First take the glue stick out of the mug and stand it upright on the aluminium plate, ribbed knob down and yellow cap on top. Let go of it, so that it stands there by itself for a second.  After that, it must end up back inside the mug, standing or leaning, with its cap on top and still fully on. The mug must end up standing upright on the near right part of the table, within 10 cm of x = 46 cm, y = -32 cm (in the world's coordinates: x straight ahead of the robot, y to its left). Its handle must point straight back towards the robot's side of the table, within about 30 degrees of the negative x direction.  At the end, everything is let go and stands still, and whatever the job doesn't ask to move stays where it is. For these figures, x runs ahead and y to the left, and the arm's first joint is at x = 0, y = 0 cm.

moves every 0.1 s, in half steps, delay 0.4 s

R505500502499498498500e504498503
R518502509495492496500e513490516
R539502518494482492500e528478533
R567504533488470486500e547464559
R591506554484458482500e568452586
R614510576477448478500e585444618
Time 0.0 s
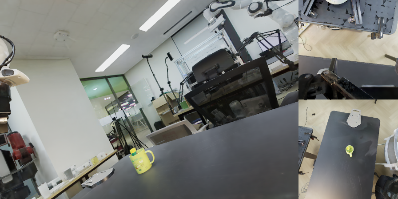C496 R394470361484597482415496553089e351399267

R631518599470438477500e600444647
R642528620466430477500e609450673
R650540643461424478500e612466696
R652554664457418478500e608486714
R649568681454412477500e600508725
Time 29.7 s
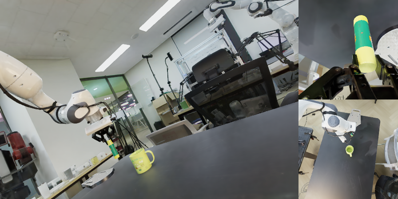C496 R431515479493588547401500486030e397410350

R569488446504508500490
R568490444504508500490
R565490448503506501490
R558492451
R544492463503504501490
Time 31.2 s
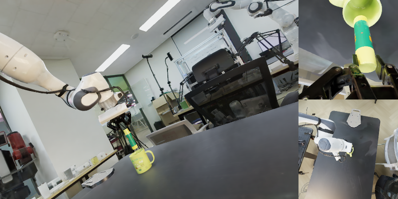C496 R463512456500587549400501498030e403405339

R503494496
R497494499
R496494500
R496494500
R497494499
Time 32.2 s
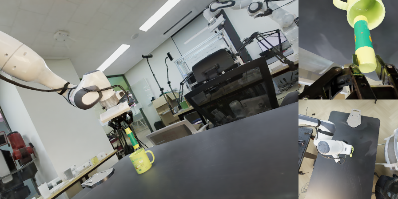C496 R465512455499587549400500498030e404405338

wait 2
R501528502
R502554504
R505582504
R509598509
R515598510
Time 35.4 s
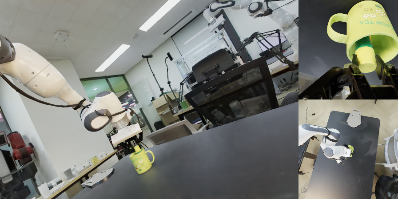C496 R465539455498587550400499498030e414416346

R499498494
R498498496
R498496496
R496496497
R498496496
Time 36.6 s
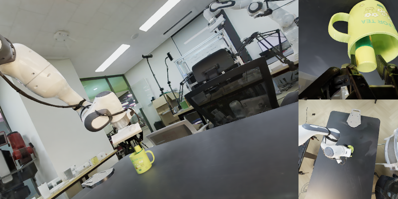C496 R465538455499587549400500498040e414417347

R496500497
hold
hold
hold
R497474499488500499500
R497450499475500500500
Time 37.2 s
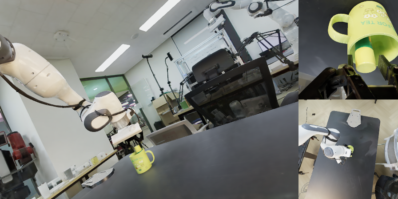C496 R465538455499587549400500498044e414416346

R483448498461500498500
R468450503451500496500
R457472504450500495500
R462492504454502495500
R474508502461502494500
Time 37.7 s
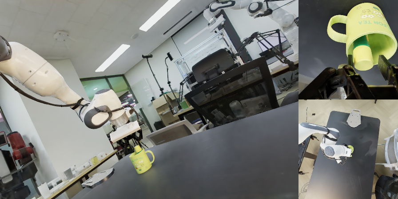C496 R464534453497591542400498498044e410414347

R492514502469502493500
R503516505474502493500
R506516508477500491500
R506516511477500491500
R502514512477500491500
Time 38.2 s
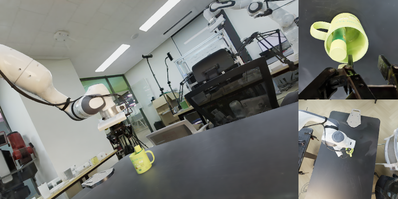C496 R453529453496598517400497497044e400412351

R500514513477500491500
R503512514480500492500
R510512515486500491500
R516510514491500491500
R520510512493500490500
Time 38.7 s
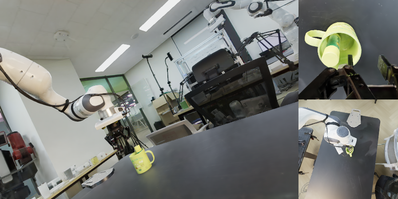C496 R450530452496600507400497498044e399413353

R519510510494500492500
R517508511494500492500
R517508511494500492500
R513508511495500494500
R508506511495500496500
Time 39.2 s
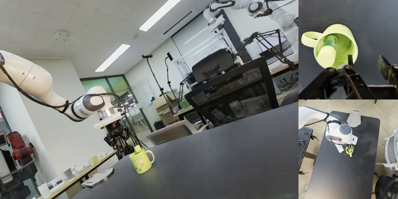C496 R449531452497600503400497498044e398415355

R505504506
R504500503
hold
R501496497
R498498496
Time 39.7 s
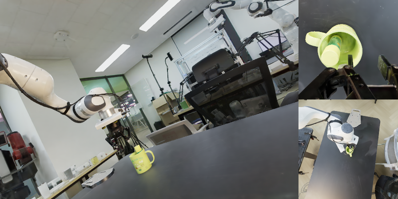C496 R451532453500600500400500498044e398417357

R498498496
R496498497
R496498497
R496498497
R496498497
R496498497
R496520497500500500477
R496536497500500500477
R497548499502500499480
R497552504502500499490
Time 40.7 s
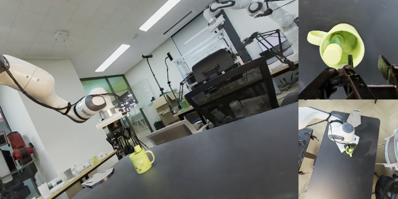C496 R452532454500600499400500498044e398418358

R500550509
R501542511
R502536512506500499500
R503530514506500499500
R503530514506500499500
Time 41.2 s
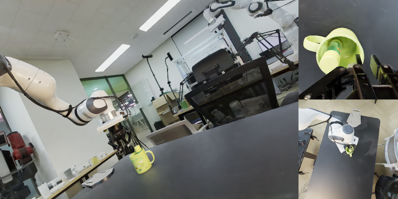C496 R451537452500600497400500498021e398419359

R503530514506500499500
R503528514506500499500
R503522514506500499500
R503516514506502499500
R503512514507502501500
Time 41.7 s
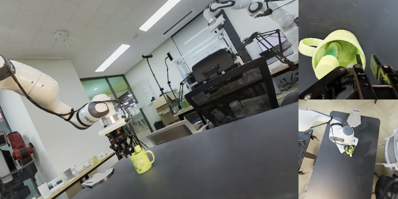C496 R451542452500600497400500498021e399422361

R503510514507502501500
R501510511507500501500
R501508506
R499504503
hold
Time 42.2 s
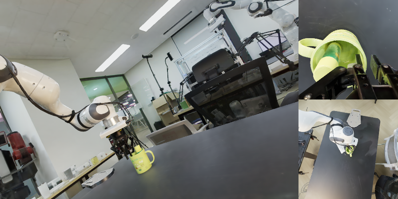C496 R451544453500600498400500498021e399423361

hold
R497498499
hold
hold
hold
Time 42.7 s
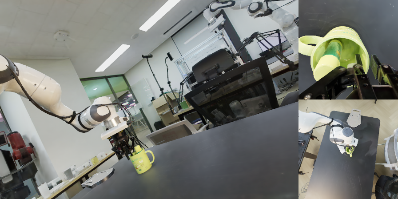C496 R451545454500600500400500498021e400423361

hold
hold
hold
hold
R499498498500500500479
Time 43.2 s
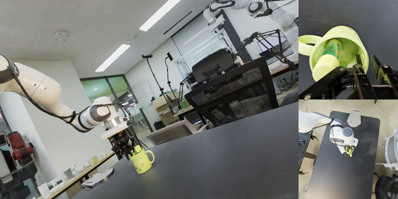C496 R451545454500600500400500498021e400423361

R499498498500502500479
R499498498500502500481
R499498498499500498492
R498500496497500499493
R498500496497500499493
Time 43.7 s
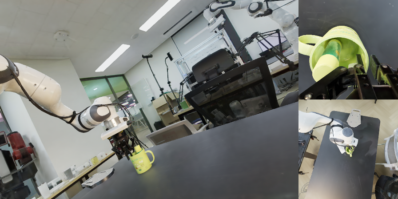C496 R451545454500600500400500498008e400423361

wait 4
R503472489497506499493
R508444480497512499493
R524442456497526499493
R541444436499538498493
R537458442499534498493
R538470435500538500493
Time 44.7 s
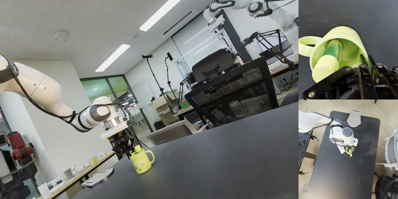C496 R451544453499600500400499499007e400422360

R537480433503544501493
R530482450504536500493
R537482446506538499493
R543480444506544499493
R537480458506536499493
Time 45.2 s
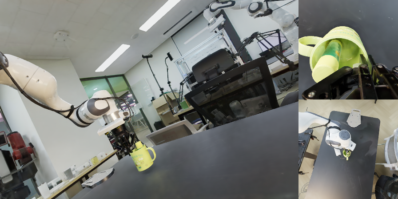C496 R457539441500600497402500521007e399416356

R542480451505538497493
R546480446507542496493
R539482459507536496493
R544480450507538496493
R548480445507544496493
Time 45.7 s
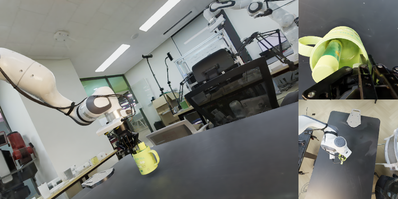C496 R463540430499600497408500540007e399413352

R541480458505536497493
R546480451506538499493
R551480446508542498493
R546480458507538496493
R551480451507540496493
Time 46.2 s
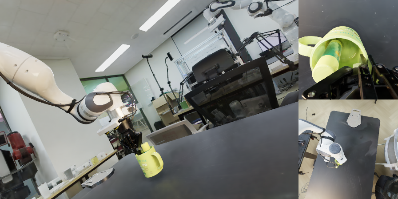C496 R469540419499600497420501560007e400410348

R554480447505542497493
R547482457505536497493
R553482450504538495493
R555482446506542495493
R549482456506536495493
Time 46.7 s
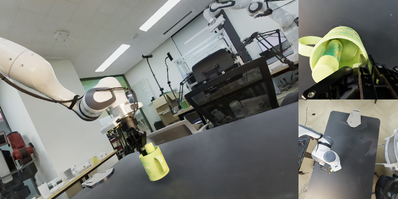C496 R477539406498600497439501579007e402408345

R553482450507538496493
R556480443507542496493
R554480452507538496493
R557480445504538495493
R558482442504540495493
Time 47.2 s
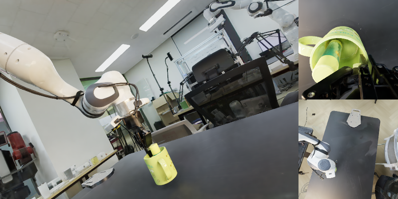C496 R484540395498600497456502590007e403407342

R554482452504536495493
R555482446504538495493
R560482442506542495493
R556484448504538495493
R561484443504538495493
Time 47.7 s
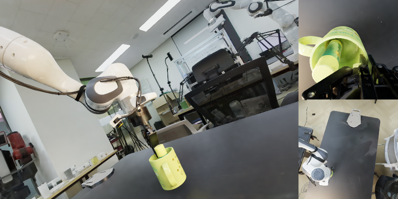C496 R492539381498600497481502598007e406406339

R563484440504540495493
R560486446504538495493
R563488440503538496493
R563490440503538496493
R562492442501536497493
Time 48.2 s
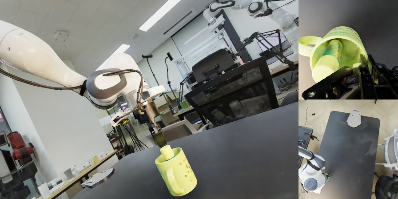C496 R499539370498600498502502600007e408406337

R557506454501532497493
R552514466501526497493
R548520479501520497493
R547520487500516496493
R550516492499514494493
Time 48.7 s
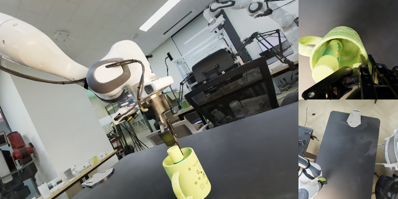C496 R506538356498600500524501597007e411406335

R550510496499512494493
R549506499501510493493
R547508503501508493493
R543510505502506495493
R539512506502504495493
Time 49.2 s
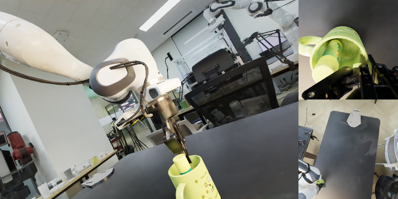C496 R507543350497600499535502594007e414408335

R540508508502502495493
R540504511502502495493
R541498513502500495493
R538498512502500495493
R537498510502500495493
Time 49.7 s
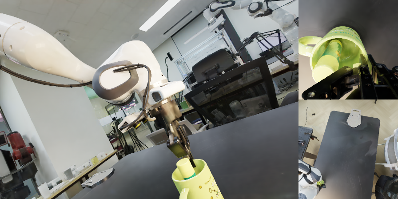C496 R508546349497600499538502593007e415410337

R535498511502500495493
R531500508
R523500506
R514500504
R504500503
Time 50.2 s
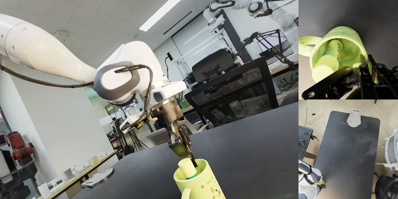C496 R511545350498600499538501593007e416411337

hold
R496500500
R496500500
R496500500
R496500500
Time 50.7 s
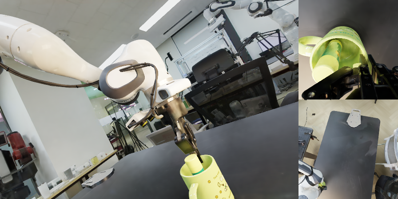C496 R514546350500600499538501592007e417412338

R496500500
R496500500
R496500500
R496500500
R496500500500500500515
R496500500500500500515
R496500500500500500515
R495500498500500500506
R495498498
R496498497
R497498499
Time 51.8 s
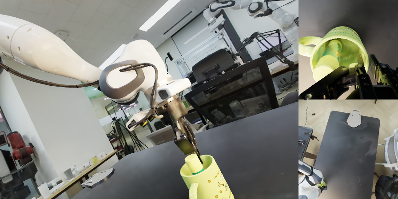C496 R514546351500600500538501593022e417412338

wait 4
R499472498
R499446498
R499410494
R491384487
R483378477
R478382471498504505500
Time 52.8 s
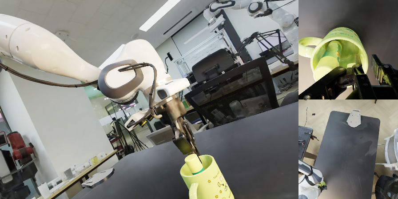C496 R514544351500600500538500593022e416411337

R477420474497504506500
R480458479497504506500
R483486484494504505500
R488502486491504505500
R492504489491504505500
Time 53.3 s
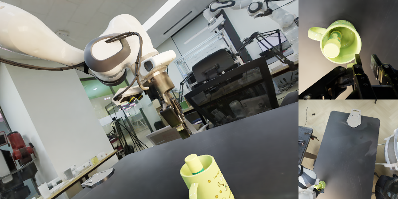C496 R515525350502600502536497593022e410403330

R496502488491504505500
R499498489493504504500
R504498491
R507498496
R509498500
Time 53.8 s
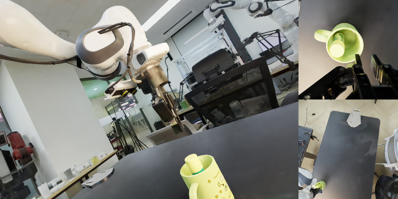C496 R512522349501600502537498593022e407401327

R507500501
R505502502
R504504500
R503504501
hold
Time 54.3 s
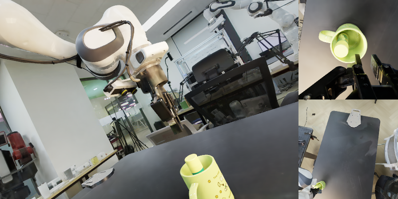C496 R512521348499600500539500592022e407401327

hold
hold
hold
hold
hold
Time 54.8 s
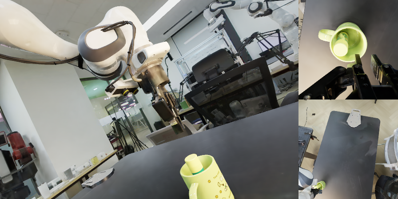C496 R512522348499600499538501592022e408401328

hold
hold
hold
hold
hold
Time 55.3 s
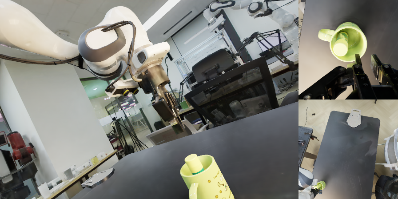C496 R513522348499600499538501592022e408401328

hold
hold
hold
hold
hold
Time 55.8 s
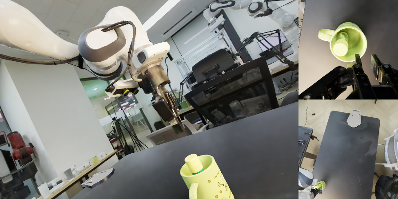C496 R513522348499600499538501592022e408401328

done
